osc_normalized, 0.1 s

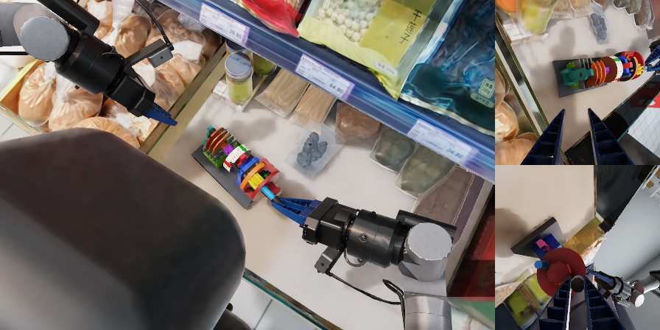R 302 -69 128, -11 92 -37, -76 16 62, 15. L 321 216 167, 21 -58 -79, -34 -80 50, 30. Camera 112 -112 886, 28 18 -94, 54 -84 0

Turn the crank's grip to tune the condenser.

[0.044, -0.008, -0.005, 0.000, 0.000, 0.000, 1.00, 0.000, 0.000, 0.000, 0.000, 0.000, 0.000, 0.42]
